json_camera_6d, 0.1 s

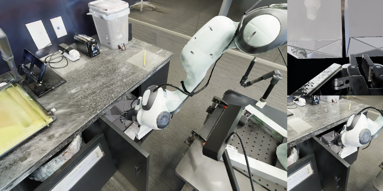R -109 99 869, -54 2 84, -73 49 -48, 12. Camera 909, 0 -69 -72
{"arm": {"position": [-0.109, 0.099, 0.869], "rotation": [0.423, 0.872, 0.246, -0.729, 0.489, -0.480], "gripper": 0.012}}

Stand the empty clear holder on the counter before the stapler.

{"arm": {"position": [-0.126, 0.098, 0.879], "rotation": [0.421, 0.864, 0.276, -0.712, 0.504, -0.490], "gripper": 0.012}}
